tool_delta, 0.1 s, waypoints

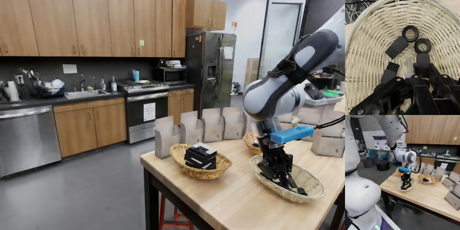R 360 397 512, 24 88 -41, -92 7 -38, 17. Camera 423, 0 31 95, 100 -1 0

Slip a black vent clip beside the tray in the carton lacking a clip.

R502500497500501500483
